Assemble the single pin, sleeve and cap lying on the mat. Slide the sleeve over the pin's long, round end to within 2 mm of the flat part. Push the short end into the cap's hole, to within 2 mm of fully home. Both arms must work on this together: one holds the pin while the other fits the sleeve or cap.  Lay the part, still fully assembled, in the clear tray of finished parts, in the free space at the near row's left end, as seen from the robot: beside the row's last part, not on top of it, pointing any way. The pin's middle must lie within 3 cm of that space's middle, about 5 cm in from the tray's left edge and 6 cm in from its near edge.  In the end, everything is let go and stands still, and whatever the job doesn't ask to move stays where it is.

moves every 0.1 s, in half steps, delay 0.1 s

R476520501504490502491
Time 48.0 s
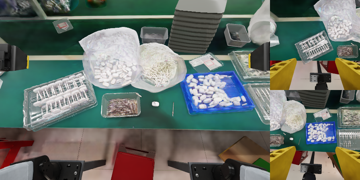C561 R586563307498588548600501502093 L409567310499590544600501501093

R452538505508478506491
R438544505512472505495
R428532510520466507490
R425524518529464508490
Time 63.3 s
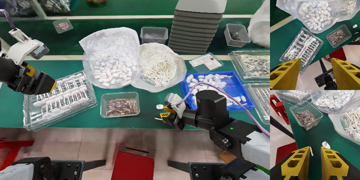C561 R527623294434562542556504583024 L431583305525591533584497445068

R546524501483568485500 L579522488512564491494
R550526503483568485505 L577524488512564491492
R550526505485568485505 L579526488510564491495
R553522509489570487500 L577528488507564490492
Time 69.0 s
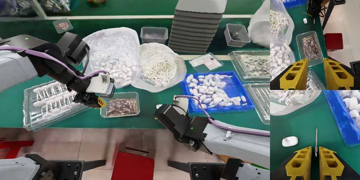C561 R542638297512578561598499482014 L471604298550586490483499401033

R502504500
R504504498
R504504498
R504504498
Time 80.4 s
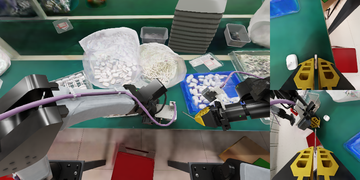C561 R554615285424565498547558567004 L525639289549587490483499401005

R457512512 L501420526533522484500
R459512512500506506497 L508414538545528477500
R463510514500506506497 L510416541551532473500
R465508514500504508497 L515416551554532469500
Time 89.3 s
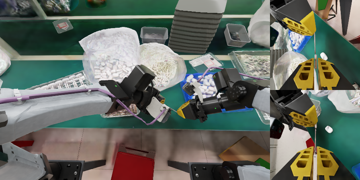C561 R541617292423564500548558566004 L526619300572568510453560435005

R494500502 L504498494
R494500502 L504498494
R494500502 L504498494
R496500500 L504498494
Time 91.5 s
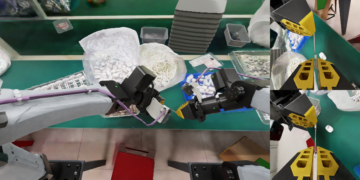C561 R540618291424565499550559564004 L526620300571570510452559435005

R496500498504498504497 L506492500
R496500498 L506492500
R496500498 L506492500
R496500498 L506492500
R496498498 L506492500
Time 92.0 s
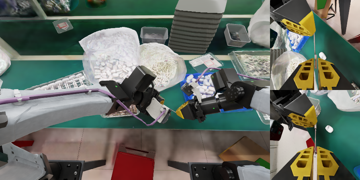C561 R540618291424564500549559565004 L525620300571570510452558435005

L506492500
L508492500
L508492500
L508492500
R498498498 L508492500
R498498496 L508490500
R498500496 L508490500
R498500494 L508490500
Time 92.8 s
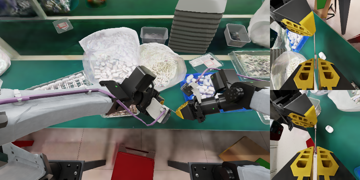C561 R540618291423564500549558565004 L525620300571570510452558434005

R498500494 L508490500
R498500492 L508490500
R500500494 L508490500
R500498494 L508490500
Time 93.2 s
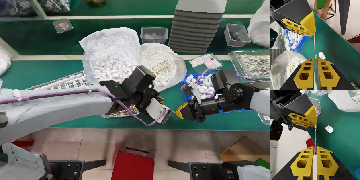C561 R540619291423564500548558565004 L525620300570570510452558434005

R500498494 L508490500
R500498494 L508490500
R500498494 L508490500
R500498494 L508490500
R500498494 L508490502
R500498494 L508490502
R500498494 L508490502
R500498494 L508490500
R500498494 L508490502
R500498494 L508490502
R500498494 L508490502
R500498494 L508490502
R500498494 L508490502
R500498492 L508490502
R502498492 L508490502
R502498492 L508490502
R500498494 L508490502
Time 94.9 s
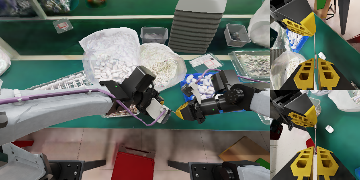C561 R540619291423564500549558565004 L525620300571570510452558434005

R500498494 L508490502
R500498494 L508490502
R500498494 L508490502
R500498494 L508490502
R500498494 L508490502
R500498494 L508490502
R500498494 L508490502
R500498494 L508490502
R500498494 L508490502
R500498494 L508490502
R500498494 L508490502
R504496496 L508490502
R508492498 L508490502
R510492495 L508490502
R514492491 L506490502
R512492493 L506492502
R508492494 L504492504
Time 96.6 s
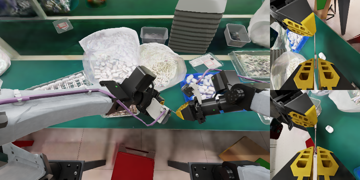C561 R540619291423564501547557567004 L526620299571569510452559435005

R508494496 L504494502
R508494496 L504494502
R508494496 L504494502
R506494496 L502496502
R506494496 L502494502
R506494496 L502496502
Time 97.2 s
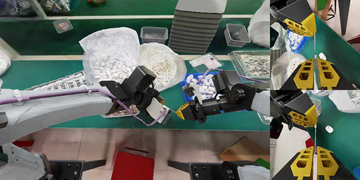C561 R540618291423563501547557567004 L526620299572569510452559435005

R506494498 L502496504
R504496500 L500498504
L494502506
L492504506
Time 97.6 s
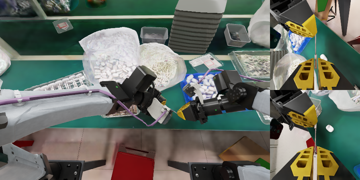C561 R541617290422563500547559566004 L528618299574567509452561436005

L488508509500496506500
L488508509500496506500
L488508509500496506500
R504506498 L486512509500496508500
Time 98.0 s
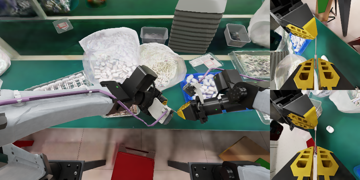C561 R541617291422562500547558566004 L528618299574566508453561437005

R504506498 L486512507500496508500
R504506498 L486512507500496508500
R504506498 L486512507500496508500
R504506498 L486512507500496508500
R504506498 L486512507500496506500
R504506498 L488512507500496506500
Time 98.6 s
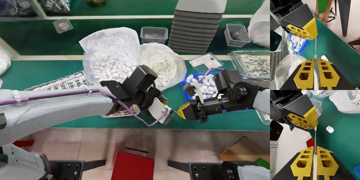C561 R541617291422562500547558566004 L528618299574567508452561436005

R504506498 L488512507500496506500
R504506498 L488512507500496506500
R502506498 L488512505500496506500
R502506498 L490510503
R502504498 L492510498
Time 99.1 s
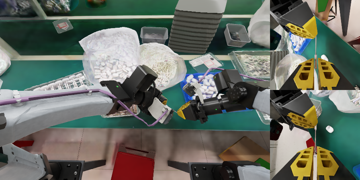C561 R541617291423563500547558567004 L528618299573568510452561436005

L494508498
L496506496
L496506496
L496506494
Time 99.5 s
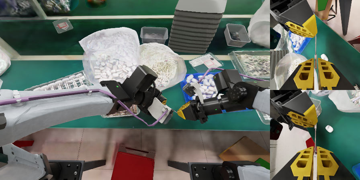C561 R541618291423564500548557567004 L527618299573568510452561436005

R494500500498502500507 L498506496
R488500503 L498504496
R484500507 L498504496
R483500513500502500500
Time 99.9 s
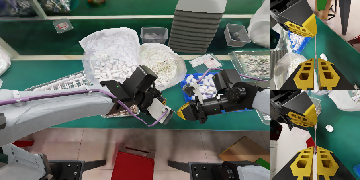C561 R540618290424565499549558565004 L527619299571569510452559436005

R483498515
R481496517 L504496500
R479494521 L506494500
R477494523504500504500 L508494498502502494500
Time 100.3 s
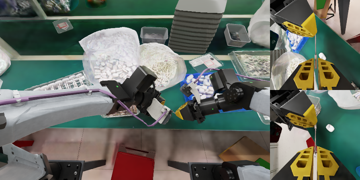C561 R539619291425566499551558563004 L526620299570571510451558435005

R479492521504500506500 L508492500502502494500
R483492519504500506500 L508492500502502494500
R487490519504500506500 L506492502502502494500
R487490519506500508500 L506492502
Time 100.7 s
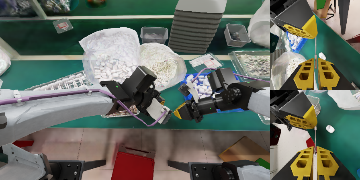C561 R538619291426567499552558563004 L526620299571570510451558435005

R487490519506498508500 L506492500
R487490517506498508500 L506492498
R489492515504498506500 L506492498
R491492513504498506500 L504494496
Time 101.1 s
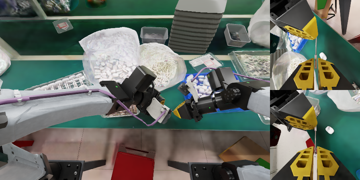C561 R537619292425567500551558564004 L526620300572569511452560435005

R492492508 L502498498
R494492506 L504498496
R494494506 L504498496
R496494504 L502500496
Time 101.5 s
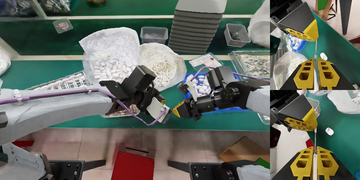C561 R537618293425566500551558564004 L526619300572568511453560436005

R496494504 L502500494
R496494504 L502498494
R496494502 L502498496
R496494502 L502500496
R496494502 L502498496
R498494502 L502500496
R498496502 L502500496
R498496502 L502500496
R498496502 L502500496
R498496502 L502500496
R498496502 L502500496
R498496502 L502500496
R498496502 L500500496
R498496502 L500500496
R498496502
R498494502498496498500
R498494502494494494500
R494494506496494494500
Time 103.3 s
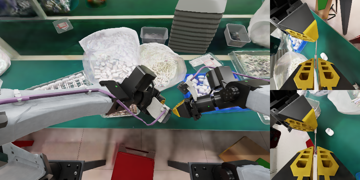C561 R537618293425566498550559563004 L526619300572568511453560436005

R490496509500494496500 L500500496
R496504500498496494500 L496506500
R496508498496498494500 L492510504498498506500
R492508502496500494500 L492510502498498504500
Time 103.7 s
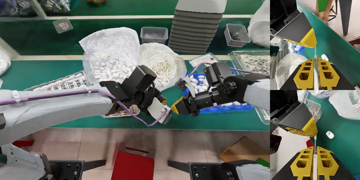C561 R535617295424565497548559565004 L527618299573567510453561437005

R490508505496500494500 L494508502
R492506504498500494500 L496506504
R494504504 L498504504
R498504504
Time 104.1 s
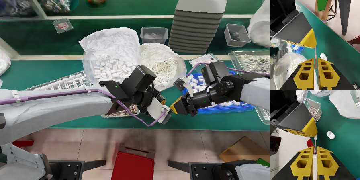C561 R534617295425566496549560564004 L527619299572568510452560436005

R498502504
R498502504
R498502504
hold
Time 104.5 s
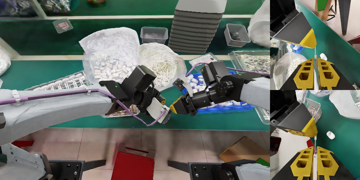C561 R534617296426567496549559564004 L526619300572568510452560436005

hold
hold
hold
hold
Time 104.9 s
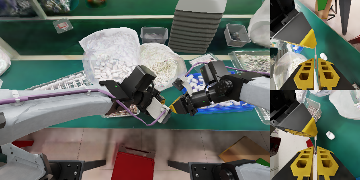C561 R533617296426567496550559564004 L526619300572569511452560436005

R494502504
R488504509
R485502511
R483502513 L506498498
R483498515 L508496496
R481496517 L512494495
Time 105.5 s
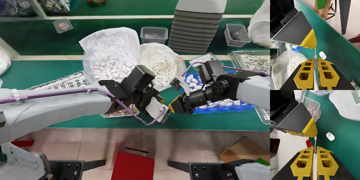C561 R532619297427569495550558564004 L525620301570570511452558434005

R483494517 L514492493502504494500
R485492515 L516490491502506494500
R487492513504500506500 L517488489502506492500
R489490513506500506500 L519488489502506492500
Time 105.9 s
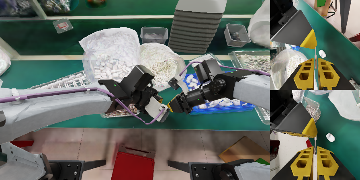C561 R531619297428569494551559563004 L524621301569571512452558434005

R489490513506500506500 L519488489502506492500
R491490513506500506500 L519488489502506492500
R491490513506500506500 L521488489500508492500
R491490513506500506500 L521488487500508492500
R491490513506500506500 L521486489500508492500
R491490513506500506500 L521486487500508492500
R491490513506500506500 L521488487500508492500
R491490513506500506500 L521486487500508492500
R491490513506500506500 L521488487500508492500
R491490513506500506500 L519488489500508492500
R497490510508496508509 L521488487500508492500
R500492506511490511500 L521486487500508492500
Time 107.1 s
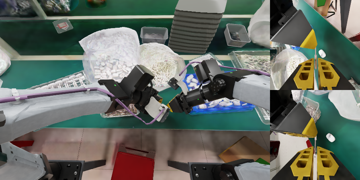C561 R531619297428569494552559562004 L524621301569571512452558434005

R500492506511490511500 L521486487502508492500
R500490506509492510500 L521486489500508492500
R506496500502498504500 L510494495500504494500
R504498500 L506496498
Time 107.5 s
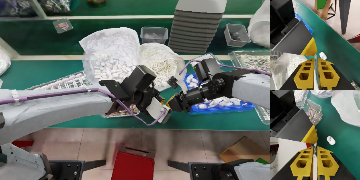C561 R530618298426567494547558567004 L526619300571570511452559435005

R502500502 L506498500
L506498500
L504500500
hold
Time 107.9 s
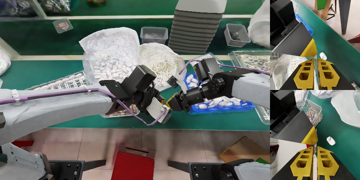C561 R529618299426567494547558567004 L526619300571569510452559435005

hold
hold
hold
hold
hold
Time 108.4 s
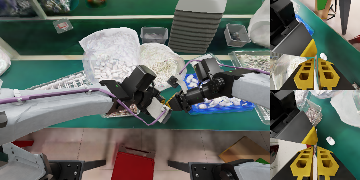C561 R530618299426567495547558566004 L526619300572569510452559435005

hold
hold
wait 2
R500500498500498500514
R500500498500498500509
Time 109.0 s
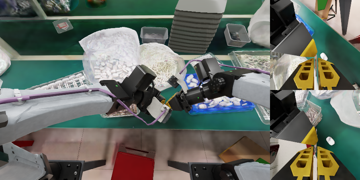C561 R530618299425566495547558567009 L527619300572568510452560435005

hold
L496504498
L496504496
L496504496
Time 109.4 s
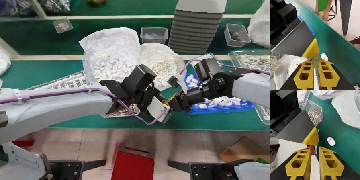C561 R530618299424565494545559567014 L527619300573568510453560436005

R502502502 L496504496
L496504496
L496504496
L496504496
L496504496
L496504496
L496504496
L496504496
L496504498
L496504496
L496502496
L496502496
L496502498
L496502498
R521502489502504498500 L482502507
R541504476502504498500 L467502516
R535506478512516493500 L461496516490492505500
R525512477517528489500 L455486523482482505500
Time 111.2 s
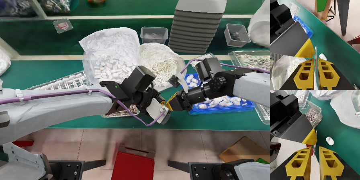C561 R532616300425566502549554569014 L526620297573569504450557435005

R511522473517536485507 L454476535476470507500
R503528484517544483507 L452474539470462510500
R502532498517550483508 L450474543467458512500
R506534506517554481500 L453468549467456510500
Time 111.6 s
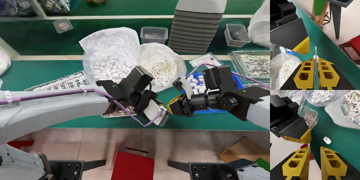C561 R531617297429568519560543567022 L522620294570572499452546425005

R511532513519556481506 L455462549467454510500
R515532517521558481500 L457460547467454510500
R519534517523560481506 L456462545467454510500
R523534519525562481500 L456462545467454510500
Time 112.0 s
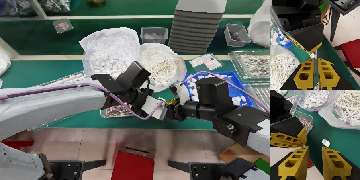C561 R526618298441568543577530557030 L518619294565576494462526411005

R529536518525564481506 L458456544466454508500
R533534520527566480500 L463446546468456504500
R541536520527568478506 L467440546470456502500
R545544518527568476500 L470440544470456500500
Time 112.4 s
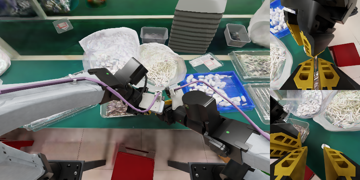C561 R523618300453562563587521544036 L513618294560579489473508404005

R549550515525568473506 L472436542472458500500
R555550511524566471500 L476430539472460498500
R563552511524566469506 L482422539474462493500
R569556510522566465500 L490416539473462489500
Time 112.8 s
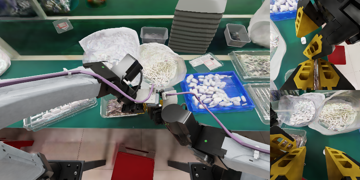C561 R518618303474550583596516521044 L505619295553583485494487401005

R574568506512554463500 L500416534479468485500
R580572502504538464500 L510416530485476483500
R584578495496524462500 L519414523491484478500
R584584491492518458500 L519416519491490476500
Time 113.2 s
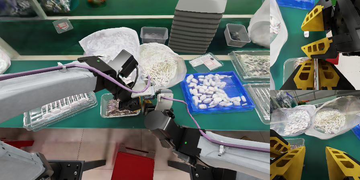C561 R517617306485541590598519508045 L503618297552585486507480402005

R581594487485514455500 L519420513491492476500
R583598485483512453500 L519420511491494476500
R587604485481510451500 L521418509489494475500
R589604483481510449500 L524416507491496474500
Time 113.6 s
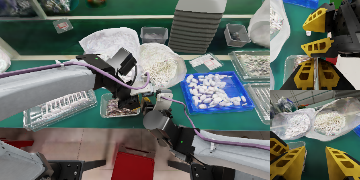C561 R515618307484538591597523507045 L501618298551585487512478403005

R593602481479510445500 L526418505492500472500
R597604477477510443500 L530418502494502472500
R599602474475510441500 L532418500494504470500
R599602474475508441500 L532418500494504470500
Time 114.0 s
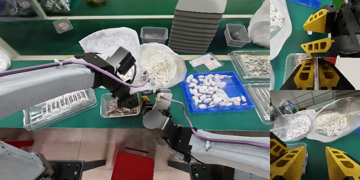C561 R515618308484536592597525507045 L501617299550586487515477404005

R597604475475508441500 L532418500494504470500
R599606472475508439500 L532422500494504470500
R598610470472508437500 L532430496494506470500
R598616466470506434500 L532440490494506472500
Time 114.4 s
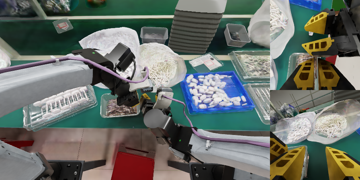C561 R515615309485533593595529505045 L501614300551585487516476404005

R596622465468504432500 L531450486495508474500
R596624463466502430500 L529456484497508476500
R594626463466502430500 L527460482497508478500
R594628461464500428500 L527460482497508478500
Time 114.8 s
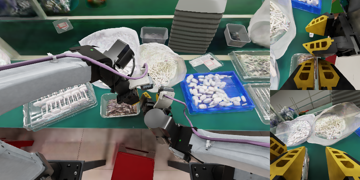C561 R515615309486532594595530504045 L501613301553584487516476404005

R594628461464500428500 L527460482497508478500
R594628461464500428500 L527460482497508478500
R594628461464500428500 L527460482497508478500
R594628461464500428500 L527460482497508478500
R594628461464500428500 L527460482497508478500
R594628461464500428500 L527460482497508478500
R594628461464500428500 L527462482497508478500
R594628461464500428500 L527462482497508478500
R500500500500500500500 L500500500500500500500
hold
R504506500
R510520495495498490500 L502512498
R512530493491498486500 L504520494
